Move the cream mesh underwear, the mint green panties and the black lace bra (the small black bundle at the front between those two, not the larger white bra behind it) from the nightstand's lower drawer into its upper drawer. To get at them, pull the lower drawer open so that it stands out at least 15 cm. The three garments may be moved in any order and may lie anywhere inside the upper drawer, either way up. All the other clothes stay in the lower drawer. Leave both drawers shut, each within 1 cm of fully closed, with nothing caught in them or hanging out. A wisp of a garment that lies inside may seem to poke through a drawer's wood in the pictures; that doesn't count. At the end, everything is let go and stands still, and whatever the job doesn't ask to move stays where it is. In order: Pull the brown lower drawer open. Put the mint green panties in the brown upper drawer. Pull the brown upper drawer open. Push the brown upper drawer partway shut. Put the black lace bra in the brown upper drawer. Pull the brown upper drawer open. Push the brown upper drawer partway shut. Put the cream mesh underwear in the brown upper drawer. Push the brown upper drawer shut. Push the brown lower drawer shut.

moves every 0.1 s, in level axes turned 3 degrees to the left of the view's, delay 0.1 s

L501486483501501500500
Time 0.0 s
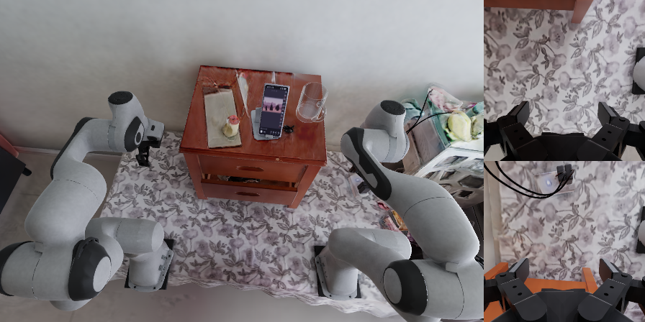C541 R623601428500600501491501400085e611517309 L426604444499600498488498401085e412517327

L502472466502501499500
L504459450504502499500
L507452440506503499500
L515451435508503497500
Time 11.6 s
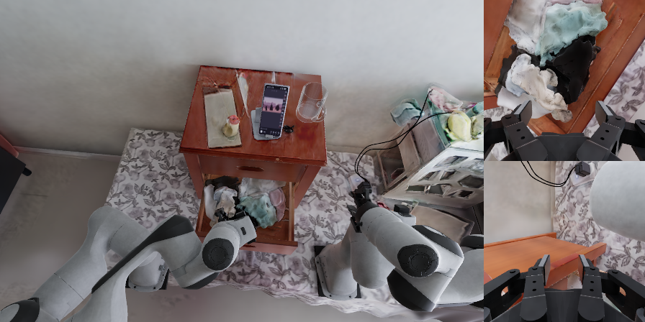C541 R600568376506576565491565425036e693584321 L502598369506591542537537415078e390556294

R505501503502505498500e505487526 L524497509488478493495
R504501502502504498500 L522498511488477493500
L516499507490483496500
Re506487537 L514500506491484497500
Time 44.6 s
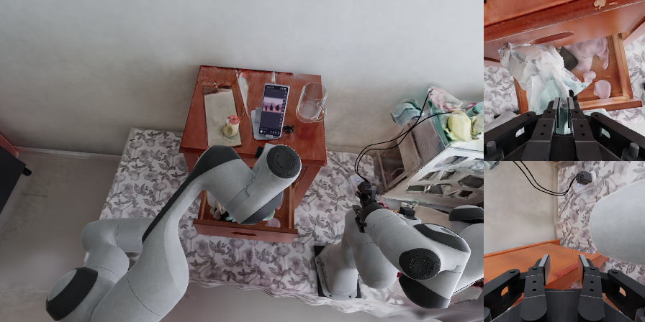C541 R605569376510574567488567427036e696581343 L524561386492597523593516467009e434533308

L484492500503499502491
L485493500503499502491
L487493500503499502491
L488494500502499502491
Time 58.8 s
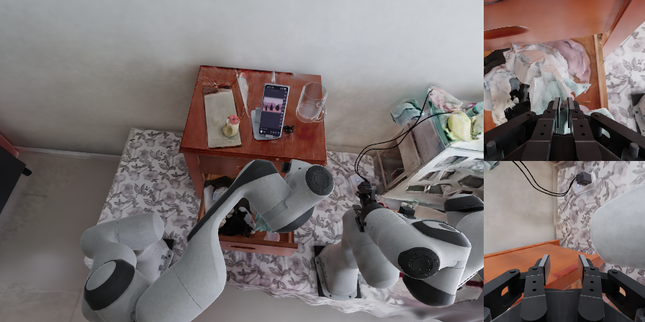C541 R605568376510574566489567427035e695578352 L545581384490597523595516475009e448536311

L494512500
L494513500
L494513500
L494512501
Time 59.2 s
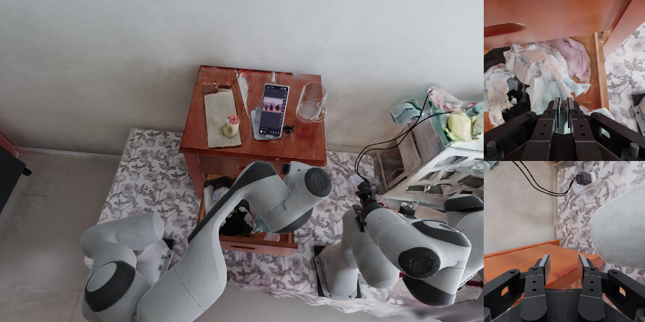C541 R605568376510574566489567427035e695578352 L545584384490597523595516475009e448537311

L494513501
L494513501
L494512501
L494512501
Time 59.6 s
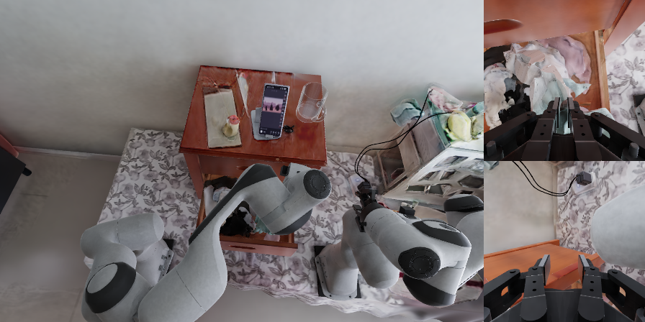C541 R605568376510574566489567427035e695578352 L545586384490597523595516475009e448537310

L494512501
L494512501
L494512501
L494513501
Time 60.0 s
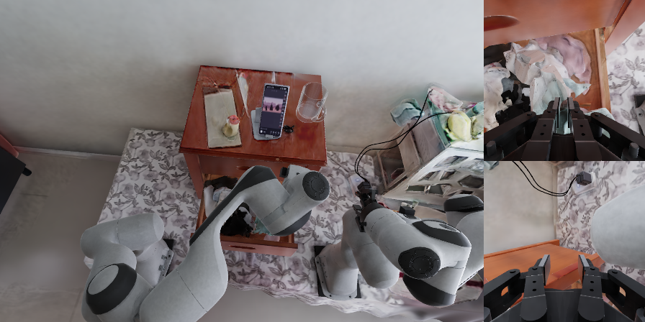C541 R605568376510574566489567427035e695578352 L545589384490597523595516475009e448538309

L494512501
L494513501
L493515501
L492516501
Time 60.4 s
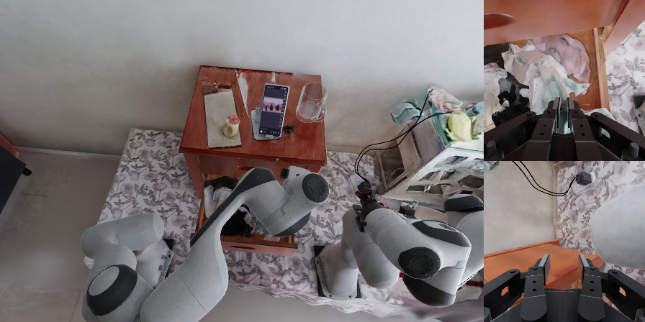C541 R605568376510574566489567427035e695578352 L545590384491597524595515475009e448539309

L500500500500500500491
L500500500
hold
L498501501
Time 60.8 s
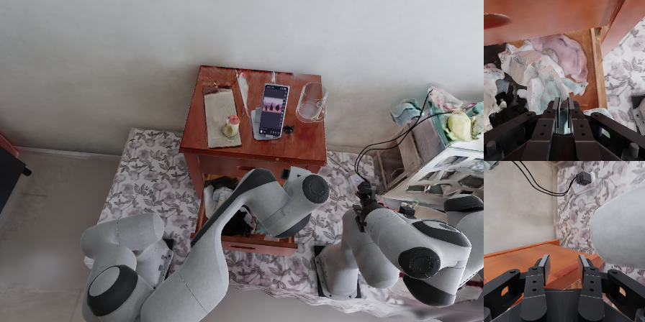C541 R605569376510574566489567426035e695578352 L546590384492597524596515474009e448539309

L498501500
L497501500
L497501499
L497501499
L498502496
L498503494
L499503493
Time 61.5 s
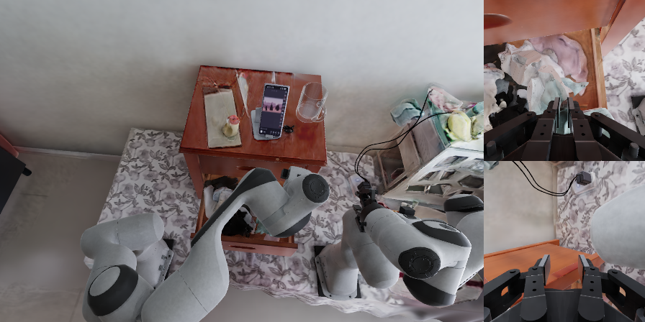C541 R605569376510574566489567426035e695578352 L546590384492597524596515474009e448539309

L498503491
L498504490
L498503490
L498504489
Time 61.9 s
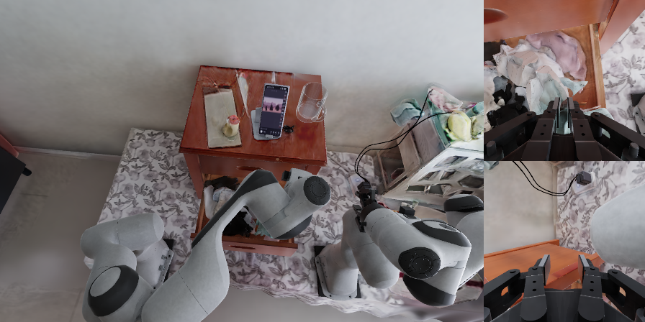C541 R605569376510574566489567426035e695578352 L547591382491597523595515474009e448539309

L497504489
L497503490
L497503490
L497504490
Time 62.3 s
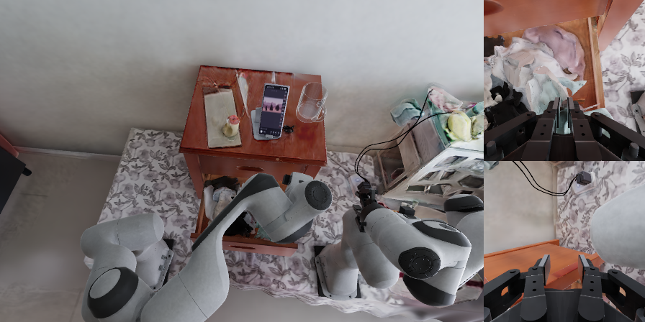C541 R605569376510574566489567426035e695578352 L547592379491597523595515474009e448540308

L497504491
L497504490
L497505490
L497505491
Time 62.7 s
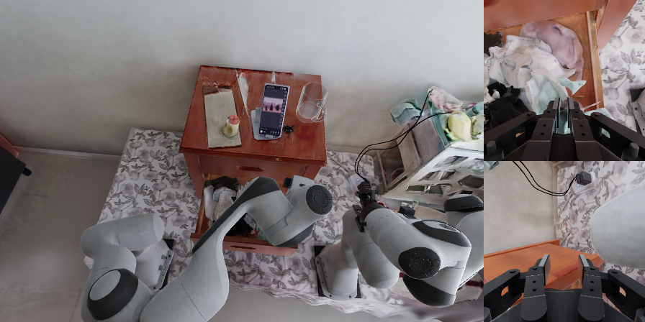C541 R605569376510574566489567426035e695578352 L547593377491597523595515474009e447540307

L496506492
L496506492
L495506493
L495507493
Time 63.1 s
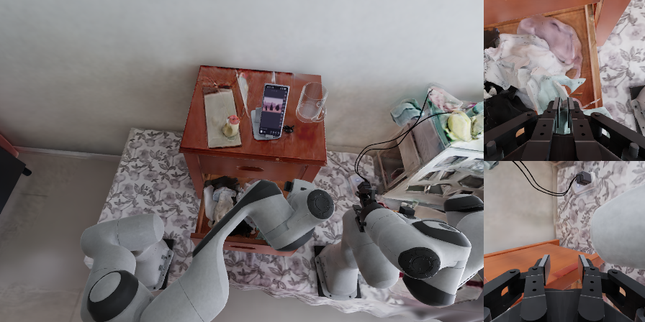C541 R605569376510574566489567426035e695578352 L548594375491597523595515474009e447541306

L495508493
L495508493
L495508493
L495508493
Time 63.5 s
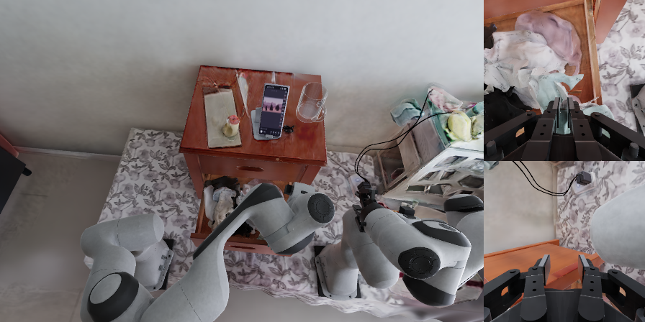C541 R605569376510574566489567426035e695578352 L548596373490597523595516474009e447542305

L495508494
L495508494
L495509493
L496508494
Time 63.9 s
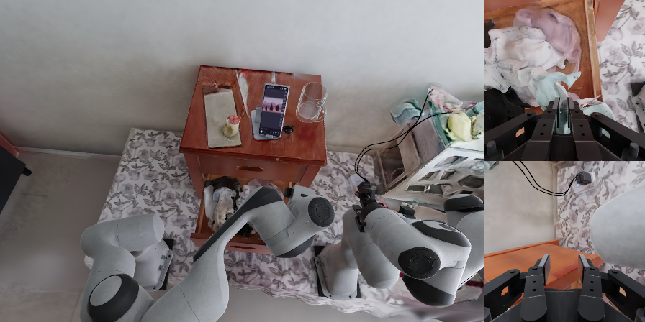C541 R605569376510574566489567426035e695578352 L548598371490597523595516474009e446542305

L496509493
L497509492
L497509492
L497508494
